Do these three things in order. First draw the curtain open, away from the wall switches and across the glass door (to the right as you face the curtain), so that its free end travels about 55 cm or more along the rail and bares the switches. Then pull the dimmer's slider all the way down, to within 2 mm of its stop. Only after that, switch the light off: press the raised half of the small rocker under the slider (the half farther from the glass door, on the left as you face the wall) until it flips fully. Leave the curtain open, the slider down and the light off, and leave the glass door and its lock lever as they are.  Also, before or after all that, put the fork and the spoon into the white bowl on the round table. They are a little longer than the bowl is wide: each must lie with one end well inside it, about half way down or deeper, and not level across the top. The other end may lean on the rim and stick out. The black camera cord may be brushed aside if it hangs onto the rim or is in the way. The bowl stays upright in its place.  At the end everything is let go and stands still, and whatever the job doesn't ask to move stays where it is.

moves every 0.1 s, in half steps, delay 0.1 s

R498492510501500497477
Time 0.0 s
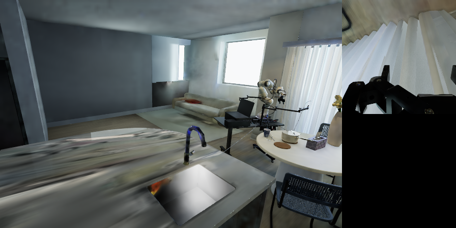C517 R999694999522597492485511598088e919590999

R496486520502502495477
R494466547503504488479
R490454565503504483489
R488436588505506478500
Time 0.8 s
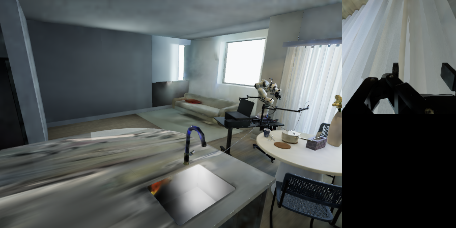C517 R999671999547588497494506600065e908596999

R512418599505508473500
R521418597506508475500
R523420598504508476500
R526430581503506479500
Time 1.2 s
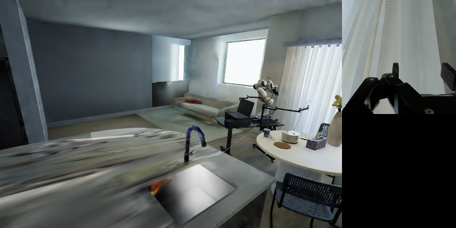C517 R999653999564577498500502600065e907597999

R523442569503506483500
R517462543504504489500
R510478529501502493500
R504492509
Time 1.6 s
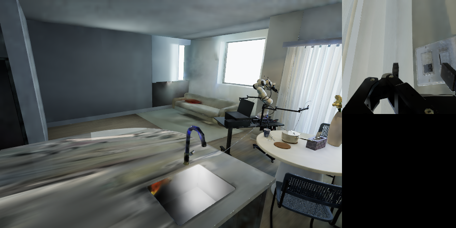C517 R999644999570571498503500600065e909597999

R503496505
R503500501
hold
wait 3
R511500499500500500485
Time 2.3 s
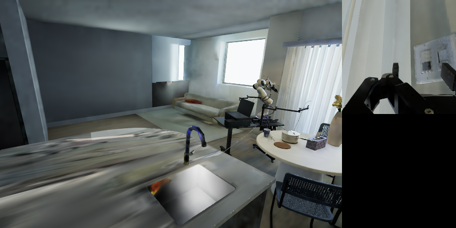C517 R999644999571571498503500600065e910596999

R522500496500500500485
R543500492500500500487
R556500492
R548498494
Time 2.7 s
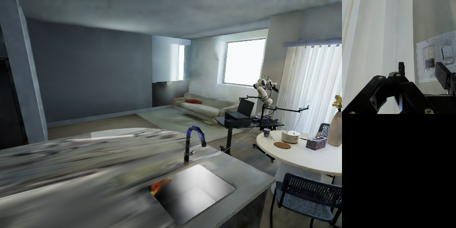C517 R999644999571571497504500600050e913595999

R532498498
R511498499500500500460
R503500501500500500460
R502502499500500500460
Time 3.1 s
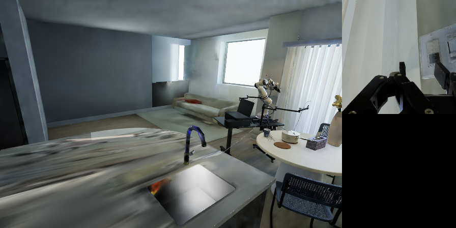C517 R999644999571571497504500600038e918593999

R503500501500500500462
R502500499500500500472
R501500502500500500481
R500500500500500500490
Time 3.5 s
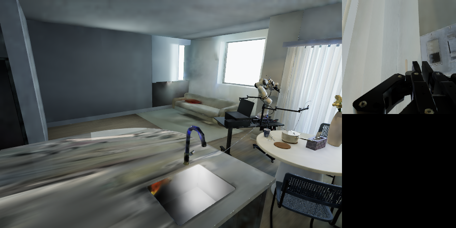C517 R999644999571571497504500600005e918593999

hold
hold
hold
hold
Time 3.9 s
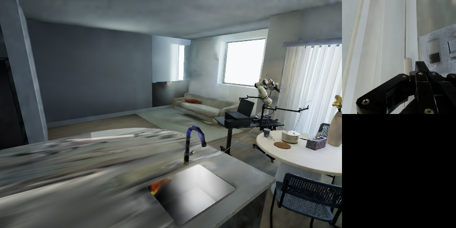C517 R999644999571571497504500600001e918593999

R505500488
R514500478
R531500449
R541500429
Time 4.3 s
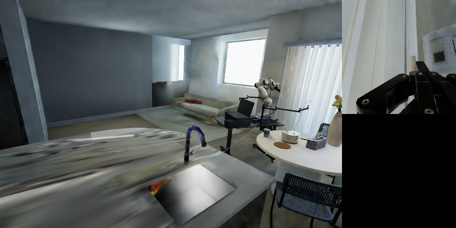C517 R999644999571571497504500600001e919593999

R552500410
R556500406
R564500402
R567500400500502500499
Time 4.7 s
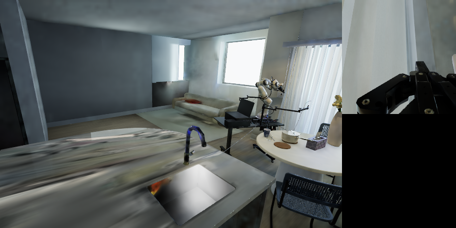C517 R999644999570571497504500600001e922591999

R573500395500504500499
R578502391500506500500
R582502389
R581502392500504500500
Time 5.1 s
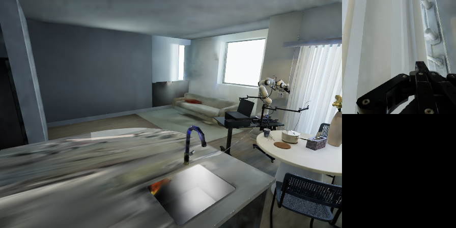C517 R999644999570571495508500600001e932588999

R579502393500506500500
R579502393
R581502392500504500500
R582502389500506500500
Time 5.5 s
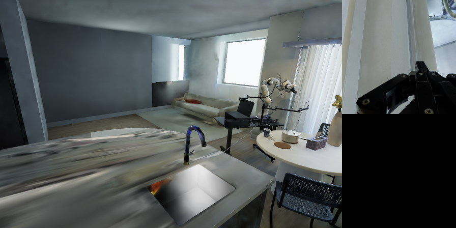C517 R999644999570571492511500599001e946586999

R581504393
R580504394501504502500
R581504392501506502500
R579504393501506502500
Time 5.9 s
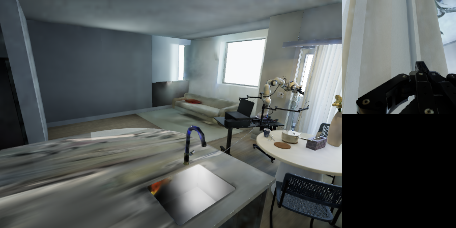C517 R999644999570571489516500599001e962587999

R580504394501504502500
R579504393501504502500
R581506393501506502500
R581506393
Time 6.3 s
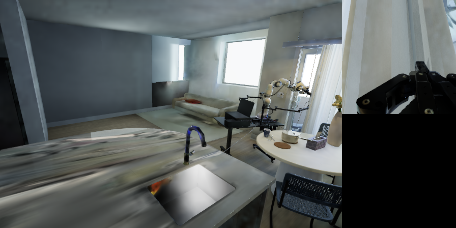C517 R999644999570570486520500598001e978592999

R581506393501504502500
R581506392501504502500
R569506409501504502500
R559508425503504501500
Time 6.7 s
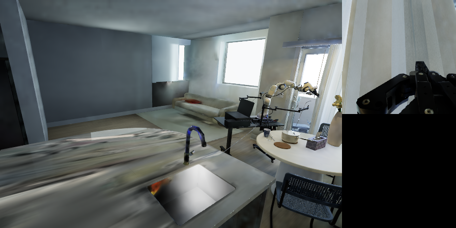C517 R999645988569570483523501597001e994601999

R537508453
R524508472
R509508491
R502508499
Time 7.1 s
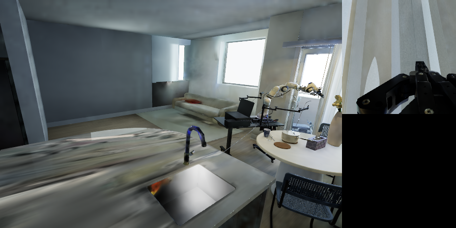C517 R999645980569570483524500597001e999607999

R499508503
R499508503
R499508503
R498508501
R498508501
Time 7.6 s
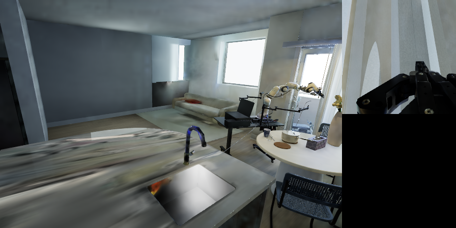C517 R999645980569570483524500597001e999608999

R498508501
R498508501
R498508501
R498508501
R498508501
R498508501
R498508501499500503540
R496508502499500503540
R487506509501500502538
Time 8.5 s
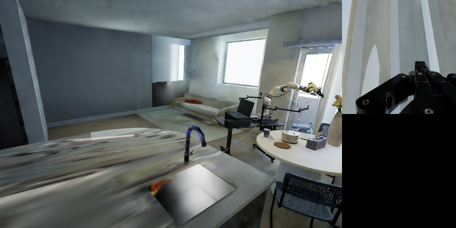C517 R999647981568572483524500597011e999607999

R479490517499502498529
R449494541500502500520
R430496561499500498511
R405498580
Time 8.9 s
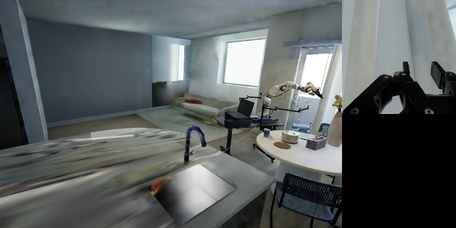C517 R999646988568571483524500597041e992600999

R391498587
R387498593500500500500
R390498594500496500500
R401498597499490503500
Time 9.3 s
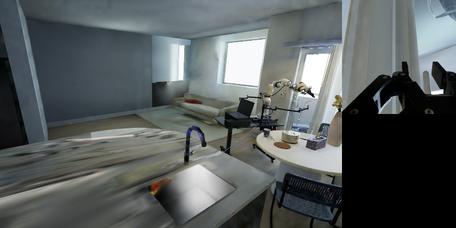C517 R999645999568571484523500597041e971589999

R405496606502484504500
R412494612502478504500
R413494614500474504500
R419496617502476504460
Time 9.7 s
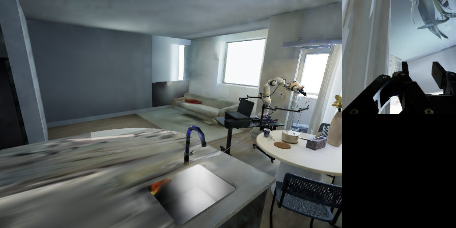C517 R999645999568573495507501600041e952585999

R422494618501478502460
R426496618500478500462
R427498620501480497472
R429496619501480497481
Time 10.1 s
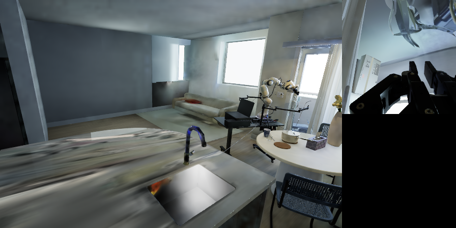C517 R999644999567574506491500600010e937586999

R429494619501480497491
R431496623503482496500
R434496624503484496500
R438496624502484495500
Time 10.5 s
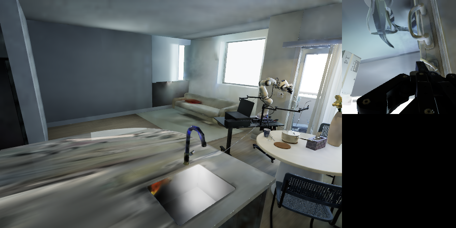C517 R999643999567572516477499597000e926588999

R442494624502484495500
R443496626504486494500
R446496627505486493500
R450496629505486491500
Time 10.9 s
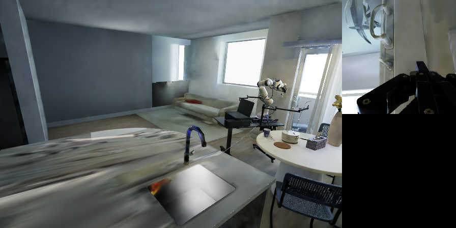C517 R999642999568569526466499594000e922590999

R452496630505488491500
R462496614505490493500
R470496595504492494500
R483496562502494495500
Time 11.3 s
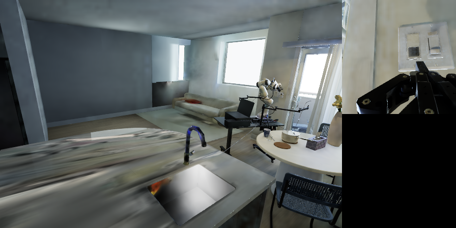C517 R999642999569564534457497590000e922590999

R487498542
R496498515
R501498506
hold
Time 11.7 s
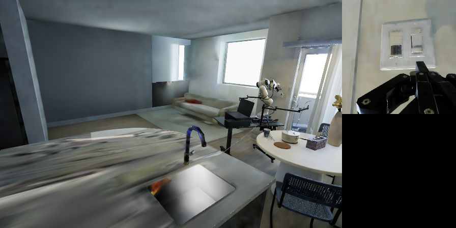C517 R999642999569563535457497590000e922590999

hold
R499496503
R499498503
hold
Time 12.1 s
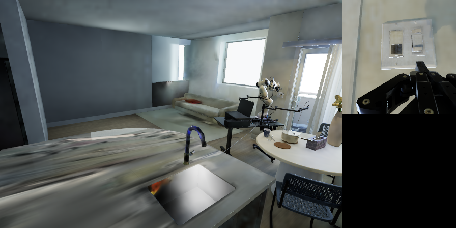C517 R999642999569563535456498590000e922590999

hold
hold
hold
R510508506
R518518514
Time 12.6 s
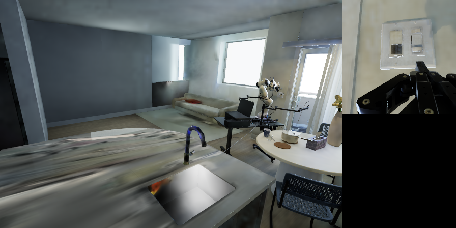C517 R999642999569563535457498590000e925590999

R537536526
R550546534
R544540530
R531526523
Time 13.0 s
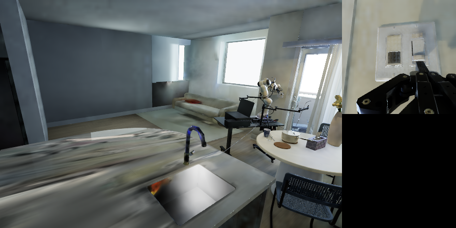C517 R999651999569563535456497590000e933589999

R513518514
R510520511
R506524504
R502526504
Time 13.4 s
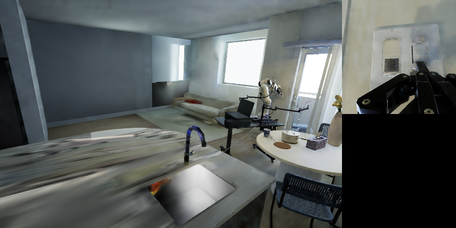C517 R999655999569563535457498590000e938589999

R498528501
R498530501
R500526500
R501522502
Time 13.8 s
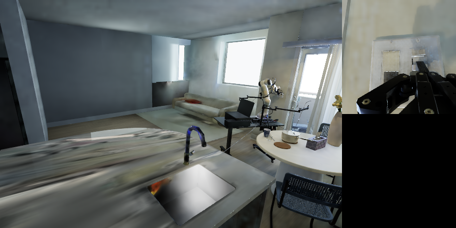C517 R999661999569563535457498590000e939589999

R501516502
R500514500
R500508500
R500506500
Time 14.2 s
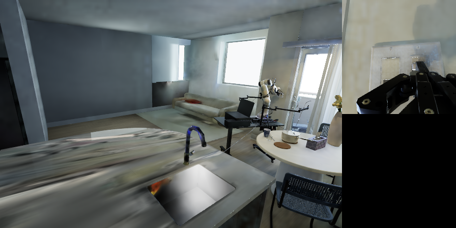C517 R999663999570563535457498590000e940589999

R495504498
R488500497
R482496495
R483490493
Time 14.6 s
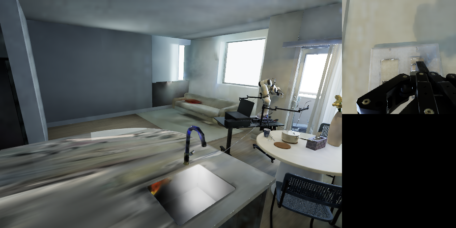C517 R999663999569563535456497590000e939589999

R490494494
R496498497
hold
hold
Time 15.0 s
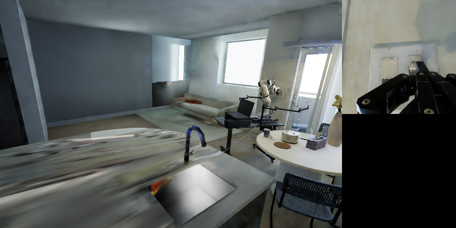C517 R999662999569563535457498590000e937589999

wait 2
R499512498
R499526498
R500534500
R501534502
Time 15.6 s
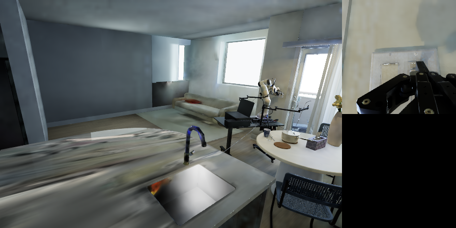C517 R999666999569563535457498590000e938590999

R508520507
R513508509
R512498510
R505500506
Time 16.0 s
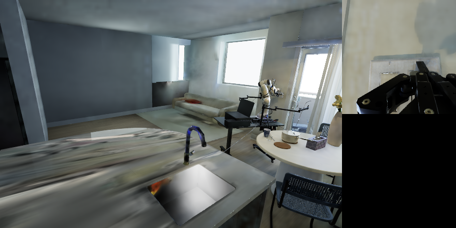C517 R999669999569563535457498590000e940590999

R504502505
R504502505
R504500505
R504500503
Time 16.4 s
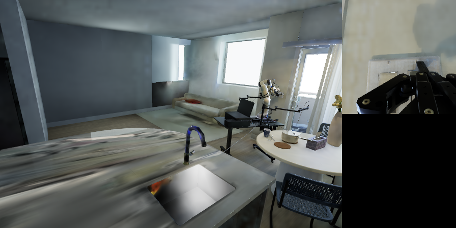C517 R999669999569563535457498590000e941591999

hold
hold
R490498494
R480498487
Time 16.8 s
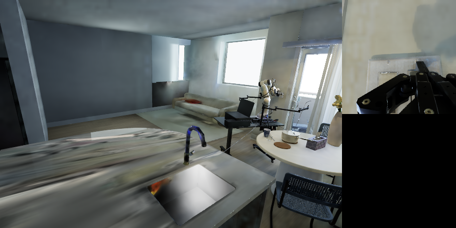C517 R999669999569563535457498590000e940590999

R468482476500500500530
R467462469500500500530
R463436460500500500528
R457424454500500500519
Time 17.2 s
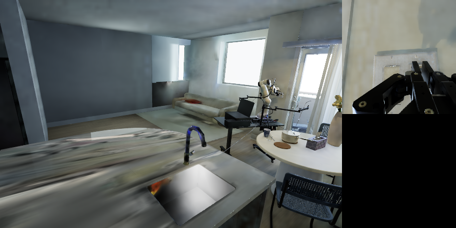C517 R999661999569563536456497590020e933589999

R465438461500500500510
R474462475
R493490490
R500498496
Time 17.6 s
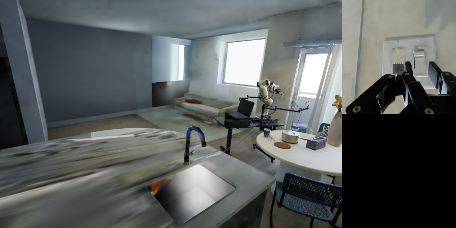C517 R999652999569563535456497590031e925589999

hold
hold
hold
R509502491500502500500e503500501
R536506465501508502500e515496504
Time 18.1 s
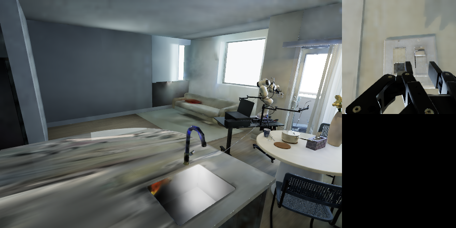C517 R999652999569563535457498590031e926589999

R578512426502516504500e535492507
R611520386502522504500e557488508
R635528347502528504500e574486506
R642538304502534504500e586488498
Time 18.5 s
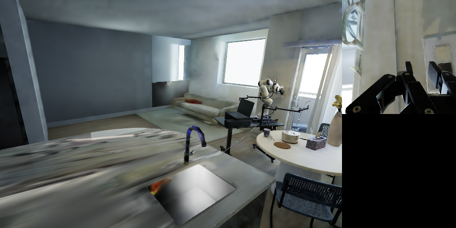C517 R999657999572565524473495596031e936587999

R641548260503538505500e594490487
R624560217503544505500e600494471
R597570179503548505500e600498454
R558582149503550505500e596504433
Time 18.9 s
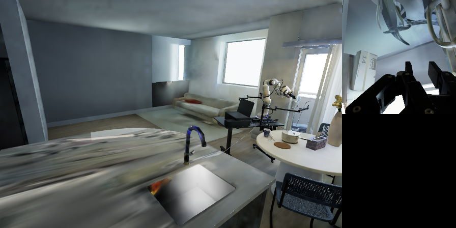C517 R999670999573568500508492599031e953586999

R522550298502528504500e555504458
R494556292500528504500e547508450
R445582211504546507500e543514428
R452570238496534506500e540514431
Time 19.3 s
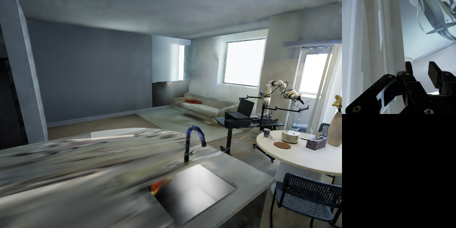C517 R999684992566572479538491592031e966588999

R431584278501530502500e542522422
R368594244508546507500e516524410
R375570263497534508500e505518424
R372584315500526504500e506528417
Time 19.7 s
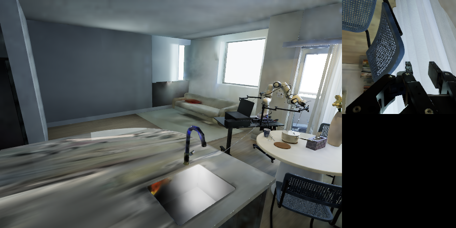C517 R999703939556574463561494579031e970592999

R330596325509540509500e487528419
R334566329498530510500e477522429
R339574371499522503500e474530424
R315590399510534506500e468532431
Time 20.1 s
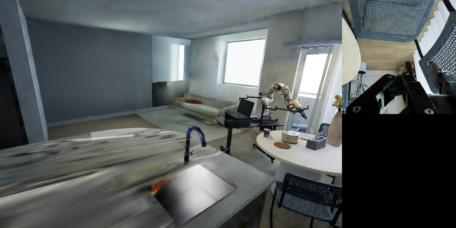C517 R999719912543579456577493563031e968598997

R320562392500526509500e463526442
R342562428498518505500e466532443
R348570458506526504500e469528455
R268580435504530509500e441536442
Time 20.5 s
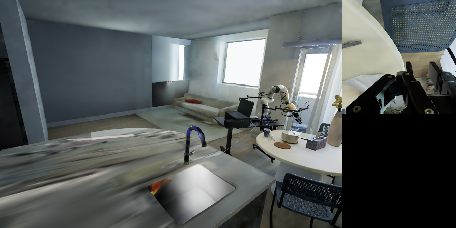C517 R999735892526582450590497543031e961604986

R315568463503520505500e446536449
R400544491504514503500e472522474
R446518493502508504500e487508491
R477508498e494504496
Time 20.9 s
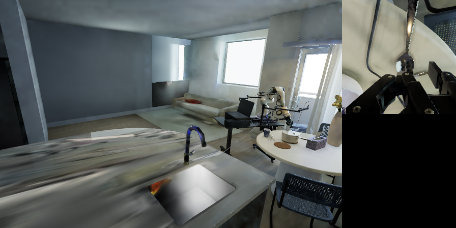C517 R975746887517584449595500532031e953609979

hold
R504498500
hold
hold
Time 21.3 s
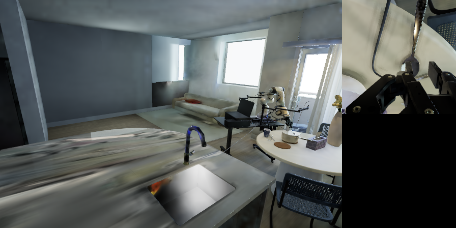C517 R975746887517584449595500532031e952610978

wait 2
R501512497
R502524495500502500500
R504544489
R503554488499504498500
